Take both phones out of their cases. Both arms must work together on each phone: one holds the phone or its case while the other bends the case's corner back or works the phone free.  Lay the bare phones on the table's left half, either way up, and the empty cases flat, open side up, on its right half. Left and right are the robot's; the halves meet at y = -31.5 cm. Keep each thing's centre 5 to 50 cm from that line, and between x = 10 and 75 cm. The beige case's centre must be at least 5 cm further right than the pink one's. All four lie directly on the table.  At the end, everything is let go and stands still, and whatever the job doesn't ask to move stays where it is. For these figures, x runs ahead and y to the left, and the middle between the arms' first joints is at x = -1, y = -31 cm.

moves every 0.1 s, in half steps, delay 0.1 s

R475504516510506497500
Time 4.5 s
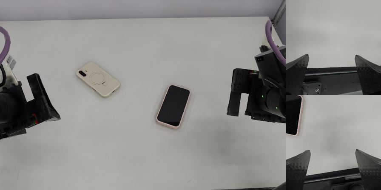C556 R567640332504578562599505487089 L445642328520580557591463519089

R449506532521510494500
R445508538525512492500
R446512554535522491500
R451514563541530491500
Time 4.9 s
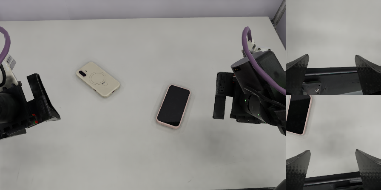C556 R559643333505576565600502491089 L445642328520580557591463519089

R453510563545532493500
R445510566548530496500
R447510568550532496500
R451510565548530496500
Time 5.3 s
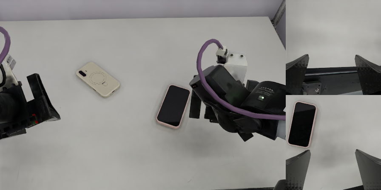C556 R550649340515566574599497484089 L445642328520580557591463519089

R447512562550528496500
R447512560552528496500
R458506553548524498500
R456508551544522499500
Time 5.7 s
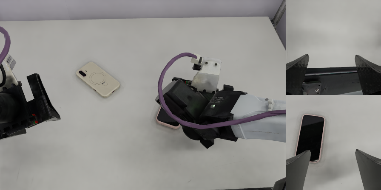C556 R541656347524553581597494475089 L445642328520580557591463519089

R456502551544522501500
R465490542536518503500
R461490539530514506500
R463484537525510510500
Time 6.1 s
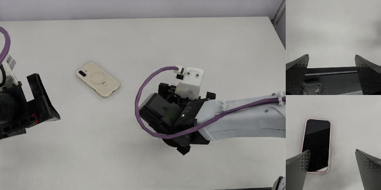C556 R536663351531543585595492469089 L445642328520580557591463519089

R465484536521508508500
R470494530518508505500
R476494524516506503500
R476490524516506503500
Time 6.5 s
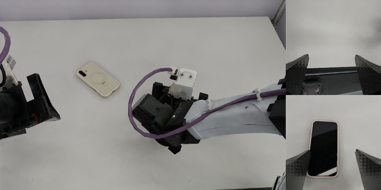C556 R532666354531540586595496468089 L445642328520580557591463519089

R480488523516506503500
R482486521514506503500
R487486517514506503500
R489488517514506501500
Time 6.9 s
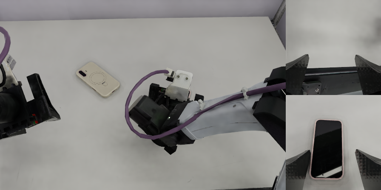C556 R530669356531540586595497468089 L445642328520580557591463519089

R489492515514506501500
R491490515514506501500
R493484514512506501500
R493478514512506501500
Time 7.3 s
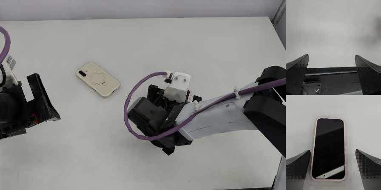C556 R529671356531540586595497468089 L445642328520580557591463519089

R495476512512506501500
R495476512512506501500
R495476512512506501500
R495480510512506501500
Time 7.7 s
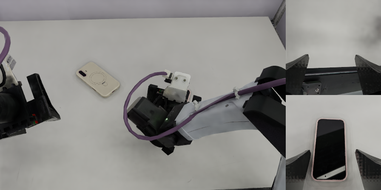C556 R529670357531539587594498467089 L445642328520580557591463519089

R498486506508504499500
R500494502
hold
hold
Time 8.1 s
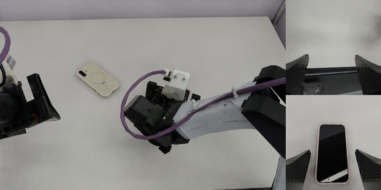C556 R529668358533535588594500465089 L445642328520580557591463519089

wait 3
R500514498
R498526498
R498538498
R498542498
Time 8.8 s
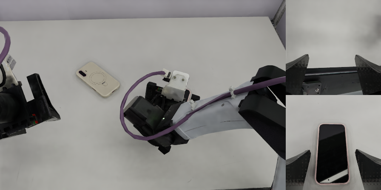C556 R528669358533534588594499465089 L445642328520580557591463519089

R500532498
R502528496
R504526494
R508530495
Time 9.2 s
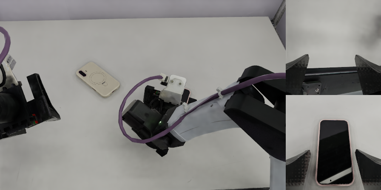C556 R527673359533534588594499465089 L445642328520580557591463519089

R511532493
R513532493
R515530491
R515530491
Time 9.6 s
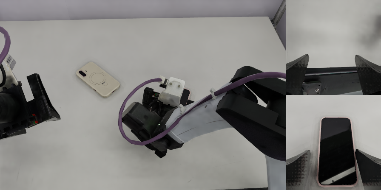C556 R526676359533534588594501465089 L445642328520580557591463519089

R515528491
R515528489
R515528489494498498500
R515528489492498499500
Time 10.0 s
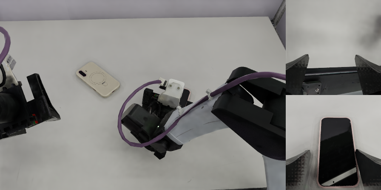C556 R527676359534532589593501464089 L445642328520580557591463519089

R515528489492498499500
R515528489492496499500
R515528489492496499500
R515528489490496497500
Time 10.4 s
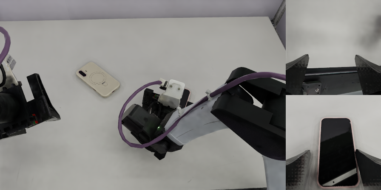C556 R527676359533531589593503464089 L445642328520580557591463519089

R511528487486496495500
R511528487484496495500
R511528487484496495500
R509500489486496495500
R509472489486496497500
R513480489486496497500
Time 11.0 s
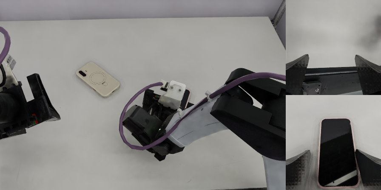C556 R527676359533530589593503464089 L445642328520580557591463519089

R515488491488496497500
R508500497494498502500
R510512499
R508512501
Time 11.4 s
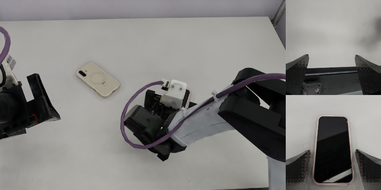C556 R528676357532534588594500466089 L445642328520580557591463519089

R504514502
R506518502
R506520502
R506518502
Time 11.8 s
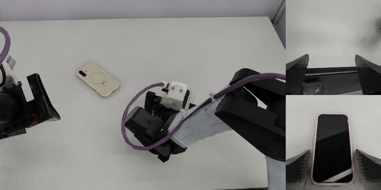C556 R528678357532534588594500466089 L445642328520580557591463519089

R504516504
R504510504
R506508502
R508508501
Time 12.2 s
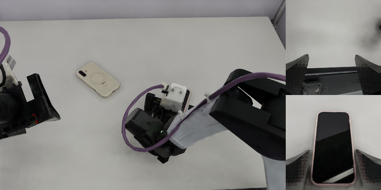C556 R528679357532534589594501466089 L445642328520580557591463519089

R508508501
R508506501
R510506501
R508506501
R508506501
R508506499
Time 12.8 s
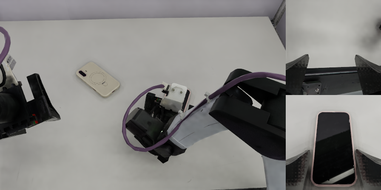C556 R528679358532534589594502466089 L445642328520580557591463519089

R508506499
R506506498
R506506496
R506506496496500496473
R506506496496500496473
R504506496496500498481
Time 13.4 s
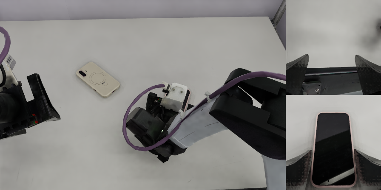C556 R528679358532534589594502465082 L445642328520580557591463519089

R504506496496500498488
R502504496496500498488
R502506496496500498488
R502486496496492502490 L523488514497502490460
R500466496495486508490 L544476527492504479460
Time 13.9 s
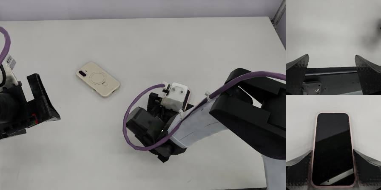C556 R528679358532534589594502465075 L445642328520580557591463519083

R498454494493478516490 L569472541488506471460
R490442495494474522490 L586464555491506465476
R478434502500472526490 L588464555495506464480
R467426506506472531490 L590462559497504460491
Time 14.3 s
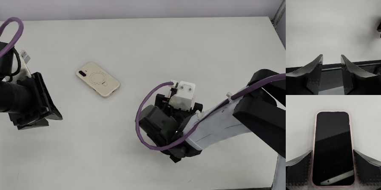C556 R532678355524543587596501474075 L453643332529584546588457521031

R459418509509470535490 L591460567499502458500
R453412511511472539490 L591462567499502460500
R451406510513472541490 L595464567499504458500
R449402508515472543490 L597464567499504458500
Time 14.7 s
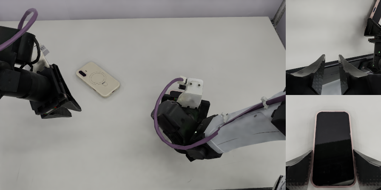C556 R532675352508551586599508486075 L465644338542581540581446523027

R451406506515472543490 L595464567499504458500
R452406502515472543490 L597466567499506458500
R448406502515472543490 L599466566497506456500
R448406500515472543490 L597464565499506456500
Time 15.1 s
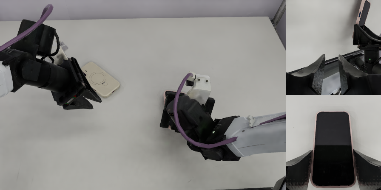C556 R529671349491554583598520498075 L477645346555576534572436526026

R446410496515472545490 L598466563499506456500
R448416494515474543490 L592466559499506458500
R450422494515476539490 L584464556501506462500
R450422498517478537490 L573462550501504466500
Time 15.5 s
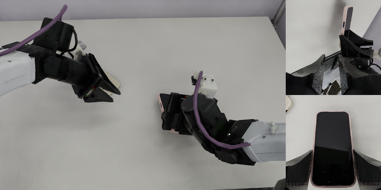C556 R527668344474556579594532509075 L489647352567569528562428530026

R452424504519482538490 L561462543502504470500
R455426509521484538490 L554464534504504472500
R455426515521486538490 L546468529506504476500
R454422521523488538490 L540470525506506478500
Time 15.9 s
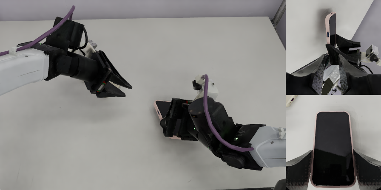C556 R525670340464558573591538515075 L496648357573563526555423532026

R452416525525490538490 L536470523505506480500
R452412525527490538490 L534472523505506482500
R454414525527490536490 L534472523505504482500
R456414525527492536490 L534470523505506482500
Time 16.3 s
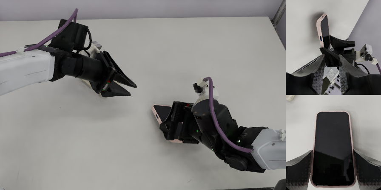C556 R524671338458558570589543518075 L499649358576560525551421533026

R456414527528494534490 L529468520507504484500
R458414527528494530490 L523466518507504486500
R458414529528496528490 L519466513507504488500
R462414529528498528490 L517466511507504490500
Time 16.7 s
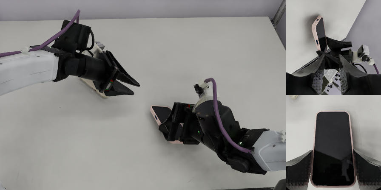C556 R523671337455556569587546520075 L500649359578557525549419534026

R464414531528500526490 L517468511507504490500
R464414531528500526490 L515468511507504490500
R466416532526500526490 L513472511507504492500
R468424530524500524490 L510482507504504494500
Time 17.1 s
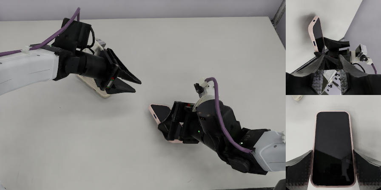C556 R522669338453554570585548521075 L502646360580555525547418532026

R472438526521500520490 L504494502
R476452520515500513490
R483462517511500511490 L500506498
R489472515510502507490
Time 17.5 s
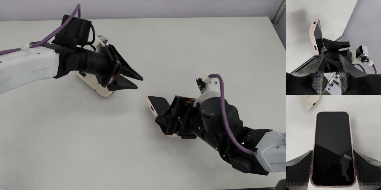C556 R520663340449546573582552525075 L503644361581553524545416530026

R491480509506502504490
R498490506
hold
R500504498
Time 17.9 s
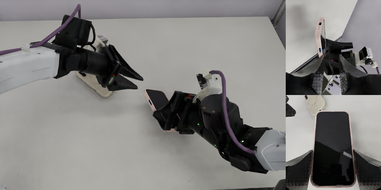C556 R519659342448541575581553526075 L503644361581553524545416530026

R502506496
R502506496
R502506498
R502506498
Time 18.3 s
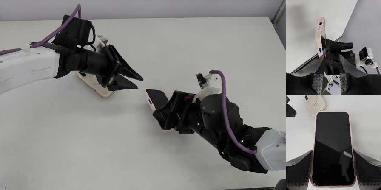C556 R519659342449541575581553526075 L503644361581553524545416530026

R502506498
R502506498
R502506498
R502506498
R502506498
R500526496496498496490 L506520502
R500546496494498494490 L514538507
R500560496494498494490 L521556510
R500562496 L521562512
R502542494 L513548509
R504532494 L509538511
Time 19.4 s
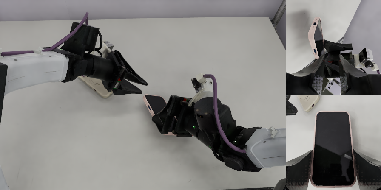C556 R518667342451546573583550524075 L506652362582553522546417531026

R502522494504498504490 L509530511504496500500
R502522494504498504490 L509532509
R505526492 L508534505
R507520490 L502528502
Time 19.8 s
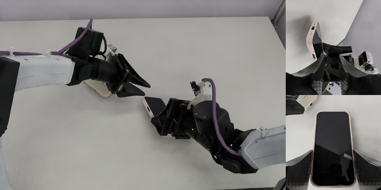C556 R518669342450545574582551525075 L508655363582553523545416530026

R507518490 L502522502
R509518491 L502522502
R509522489 L504524500
R511526487 L504530498
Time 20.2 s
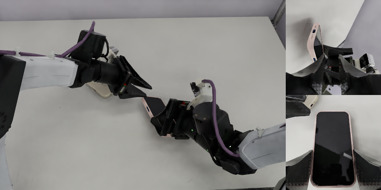C556 R517670343449543575582552525075 L510657364582552524545416530026

R511524487 L500528496
R509520489 L498520498
R509518489 L496514498
R511518489 L496510500
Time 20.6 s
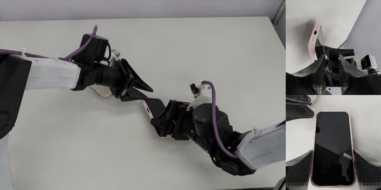C556 R518671343449543575582552525075 L510660363582553523545416530026

R511518487 L496510500
R511518487 L496512498
R509518489 L496510498
R505510492 L498508498
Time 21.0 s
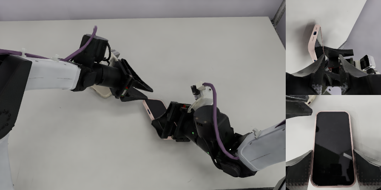C556 R518672342450544574582552525075 L510661363581553524545416530026

R500504496
R500504496
R500504498
hold
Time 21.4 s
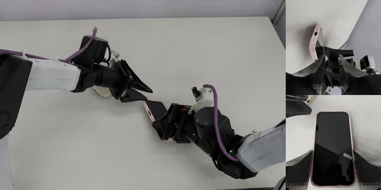C556 R519673341449544574582552525075 L510661363581553525546416530026

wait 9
L500506500502500500500
L500512500
L500514500504502498500
L500514502
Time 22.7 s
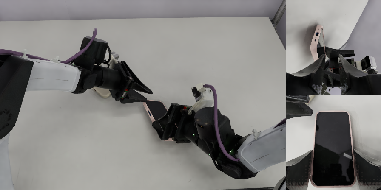C556 R519673341449544574582552526075 L510663363581553524546416530026

L498510502
L496506502
L494504502
L494502502
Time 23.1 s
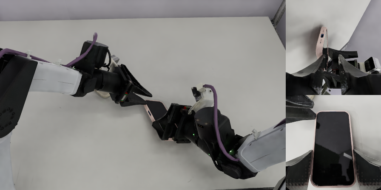C556 R519673341449544574582552526075 L510665362581553524546416530026

L496502502
hold
hold
hold
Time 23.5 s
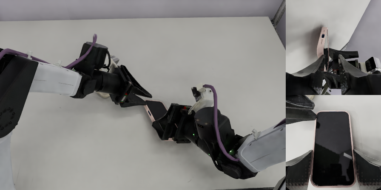C556 R519673341449544574582552526075 L510665362581553525545416529026

hold
hold
hold
hold
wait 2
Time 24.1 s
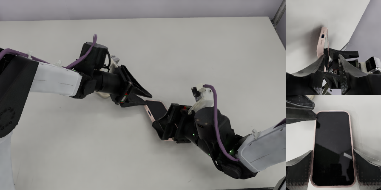C556 R519673341449544574582552526075 L510665362582552525545416529026

hold
hold
hold
hold
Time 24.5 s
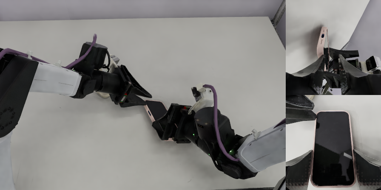C556 R519673341449544574582552526075 L510665362582552524545415528026

hold
L498504500498498502500
L496508498
L492512497496498502495
L490516495494498504495
L488518495492496503492
L488520495492496503500
L488522493492496505500
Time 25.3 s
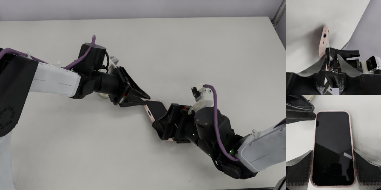C556 R519673341449544574582552526075 L509666362582552524545416529019

L490522495492496505500
L492518495494496504500
L492518495494498504500
L494516496494498504500
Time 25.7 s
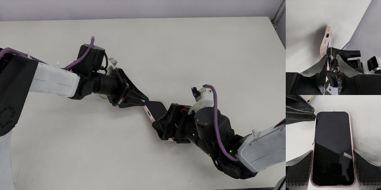C556 R519673341449544574582552526075 L508667362582553524545416530017

L496514498496498504500
L496512498496498504500
L498512498496498504500
L498512498496498504500
L498512498496498504500
